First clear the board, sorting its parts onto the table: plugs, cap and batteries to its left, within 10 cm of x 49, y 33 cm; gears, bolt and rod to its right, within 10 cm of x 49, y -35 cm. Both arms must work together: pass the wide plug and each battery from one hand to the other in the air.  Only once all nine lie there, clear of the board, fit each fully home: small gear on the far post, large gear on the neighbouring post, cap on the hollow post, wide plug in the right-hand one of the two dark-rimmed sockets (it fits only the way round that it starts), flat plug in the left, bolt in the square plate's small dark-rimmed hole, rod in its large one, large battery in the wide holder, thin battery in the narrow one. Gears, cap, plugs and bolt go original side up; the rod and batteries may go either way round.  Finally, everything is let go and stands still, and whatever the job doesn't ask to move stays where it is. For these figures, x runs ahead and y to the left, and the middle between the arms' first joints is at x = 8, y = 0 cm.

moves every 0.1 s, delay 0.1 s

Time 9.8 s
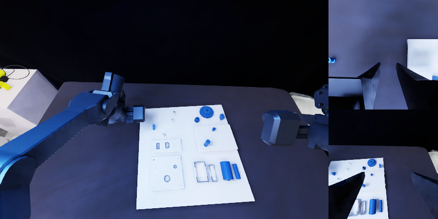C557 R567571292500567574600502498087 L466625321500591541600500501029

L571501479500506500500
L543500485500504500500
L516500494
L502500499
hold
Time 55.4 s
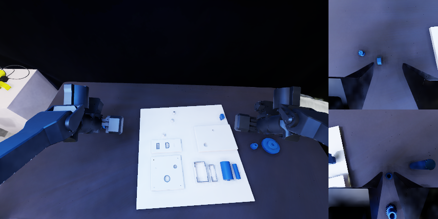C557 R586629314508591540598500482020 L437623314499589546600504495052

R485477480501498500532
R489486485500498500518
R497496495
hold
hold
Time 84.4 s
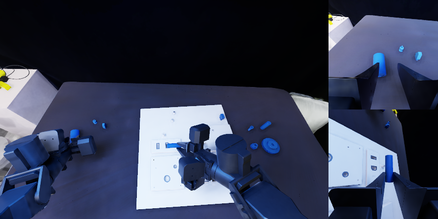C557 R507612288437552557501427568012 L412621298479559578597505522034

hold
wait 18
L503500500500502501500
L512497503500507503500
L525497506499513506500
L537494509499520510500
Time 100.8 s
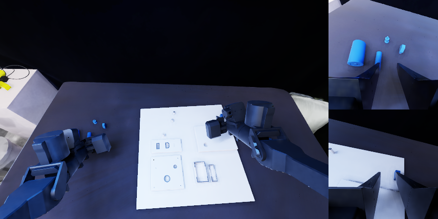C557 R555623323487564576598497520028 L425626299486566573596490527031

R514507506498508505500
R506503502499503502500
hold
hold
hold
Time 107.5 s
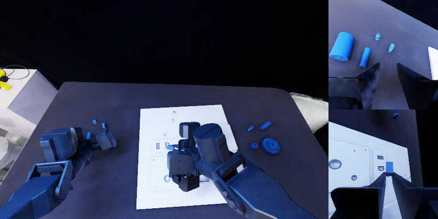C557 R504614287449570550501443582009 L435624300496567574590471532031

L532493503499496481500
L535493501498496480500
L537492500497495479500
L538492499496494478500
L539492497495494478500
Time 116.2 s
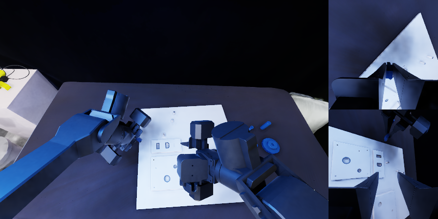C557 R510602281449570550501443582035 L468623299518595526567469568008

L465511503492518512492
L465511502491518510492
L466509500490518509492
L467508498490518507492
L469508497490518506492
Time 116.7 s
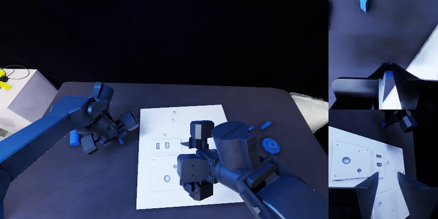C557 R510602281449570550501443582035 L450628299507600506588491546008

L471507496490517504492
L472506495490516503492
L475504495491514501492
L478504495491513501492
L480503495492511500492
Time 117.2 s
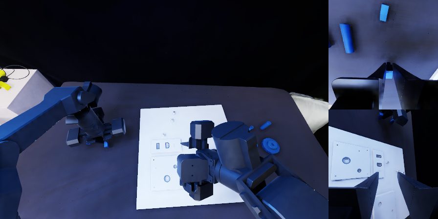C557 R510602281449570550501443582035 L437631296503599488598500522008

L483503495494510499492
L487502496496508499492
L491502497496506499492
L495501498497503500492
L498500499
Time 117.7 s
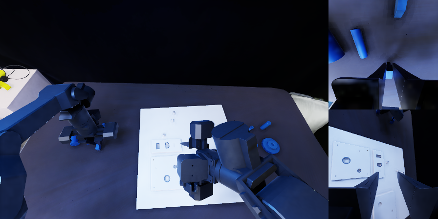C557 R510602281449570550501443582035 L432632294502598480600500509008

hold
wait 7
L500502500
L500503500
L500505500
L500505500
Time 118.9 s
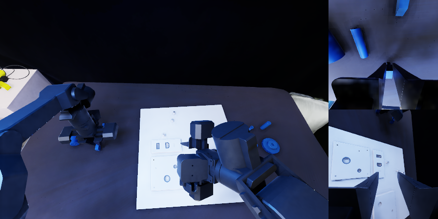C557 R510602281449570550501443582035 L432633294502598480600500509008

L500504500
L500503500
L500504499
L500504499
L500504499
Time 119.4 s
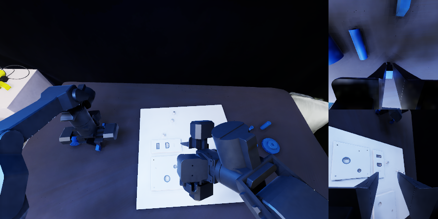C557 R510602281449570550501443582035 L432633295502598480600500509008

L500503499
L500503499
L500503499
L500503499
L500503499
L500503499
L500503499
L500501499500501500514
L500500499500501500513
L500501499499500499512
hold
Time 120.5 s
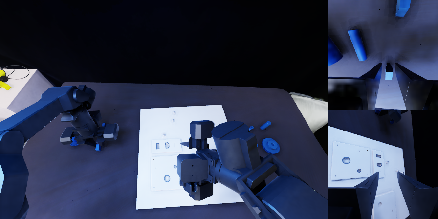C557 R510602281449570550501443582035 L432634295502598480600500509021

L500489500
L500479500
L492469517508499501512
L485464534516498502512
L489476526512499502506
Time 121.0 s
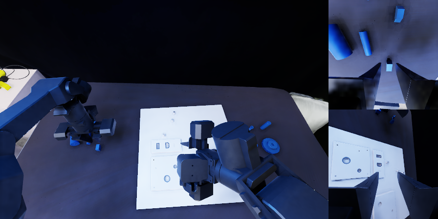C557 R510602281449570550501443582035 L429623301501599489599500511034

L497492508504500501500
hold
hold
hold
hold
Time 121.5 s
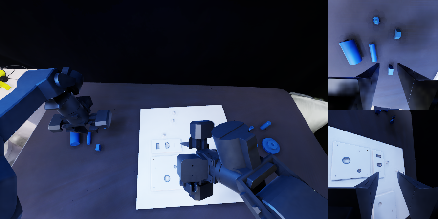C557 R510602281449570550501443582035 L428621303500600493599500511032

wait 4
R503501502499501501500
R509504507497506501500
R518508513493513502500
R527511519490520504500
R537515522488526505500
R545517524487531506500
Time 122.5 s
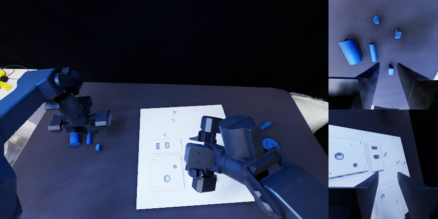C557 R520606288458574553525454585035 L428621303500600493599500511032

R551519524486535508500
R557521522485538509500
R561522519485540509500
R564522515486542509500
R564521510488542510500
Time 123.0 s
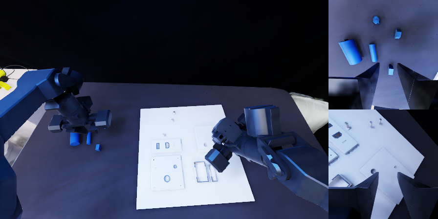C557 R549617298484583553580480557035 L428621303500600493599500511032

R562521504490540510500
R559520500491538509500
R554518497492535508500
R547515494493531507500
R537512493495526505500
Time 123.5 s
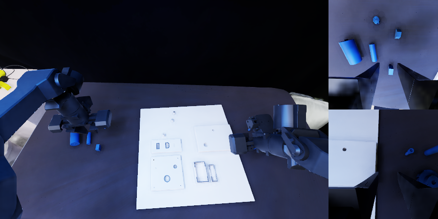C557 R577626298503590544600498498035 L428621303500600493599500511032

R527509495497519503500
R516506496498511502500
R507502499499504501500
hold
hold
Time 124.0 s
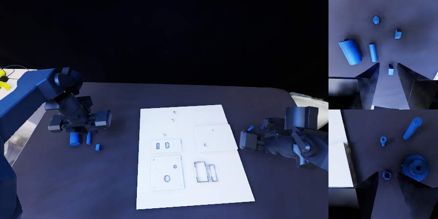C557 R585629296508591540598500480035 L428621303500600493599500511032

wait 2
L499501502501500500500
L497504507504499500500
L495508513508499501500
L493510519512498501500
L491511523515498502500
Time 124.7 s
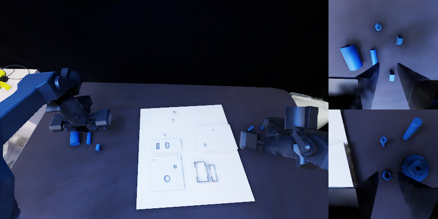C557 R585629296508591540598500480035 L426624307499600503599500512032

L490510525516498502500
L489508525517498502500
L490506523517497502500
L490504520516498502500
L491501517514498502500
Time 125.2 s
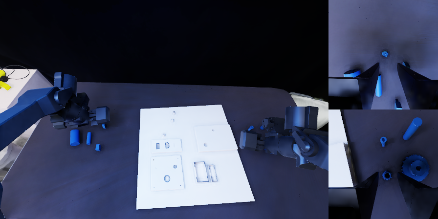C557 R585629296508591540598500480035 L421628319494595531599501516032

L494500512510499501500
L496500507506499501500
L498500503
hold
hold
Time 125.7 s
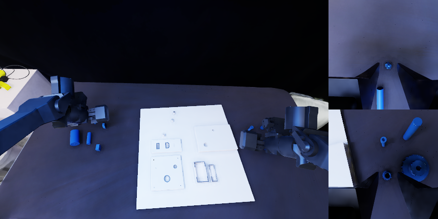C557 R585629296508591539598500480035 L419629322493591540598500517032

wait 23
L501503500
L502505500
L501509500
L500511500
L500511500
L500511500
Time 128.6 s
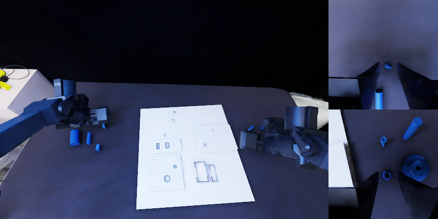C557 R585629296508592539598500480035 L419632322493591540598500517032

L500508500
L500504500
L500502500
L500502500500500500467
L500501500500500500467
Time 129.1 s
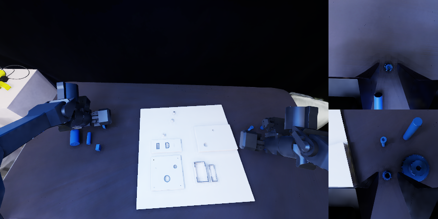C557 R585629296508592539598500480035 L419635322493591540598500517018

L500501499500500500482
L500500500500500500491
L500500500500500500491
L500501500500500500491
L500495500
L500490500
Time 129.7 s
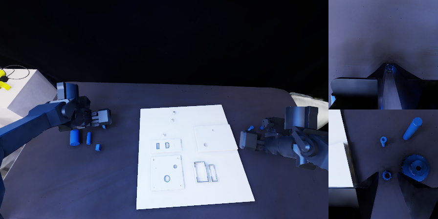C557 R585629296508592539598500480035 L419635322493591540598500517010

L500481500
L500476500
L500484500
L500494501
hold
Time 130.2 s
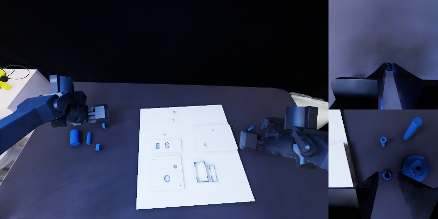C557 R585629296508592539598500480035 L419627322493591540598500517010

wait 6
L509500501500502500491
L533499503500508500491
L565500503500516500491
L593500498500522500491
L609500489500526500491
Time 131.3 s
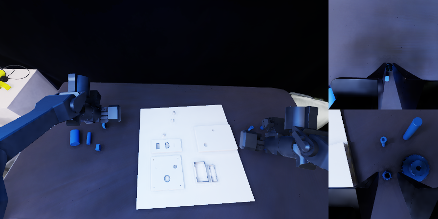C557 R585629296508592539598500480035 L442628323500591541600500499010

L613500478500528500491
L607499468500528500491
L594499463500525500491
L571500465500519500491
L542501477500512500491
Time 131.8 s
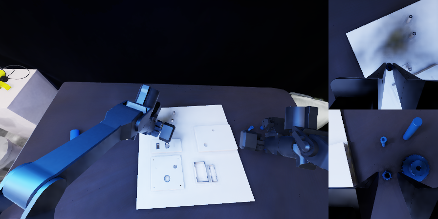C557 R585629296508592539598500480035 L492627309518591536590500456010

L516501491500505500491
L502500498
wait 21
L499501500
L498503499
L498504500
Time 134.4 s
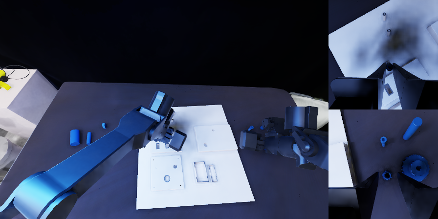C557 R585629296508592539598500480035 L496628306519591536588500452010

L499504500
L500503500
L500504500
L500504500
L500506500
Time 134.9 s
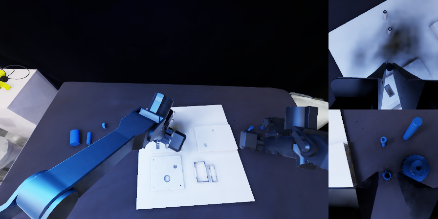C557 R585629296508592539598500480035 L496629306519591536588500452010

L500505500
L500505500
L500505499
L500503499
hold
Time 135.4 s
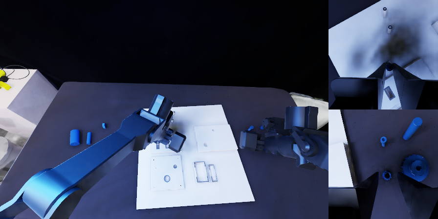C557 R585629296508592539598500480035 L496631306520591536588500452010

hold
hold
L500500500500500500514
L500499500500500500513
L500499500500500500513
hold
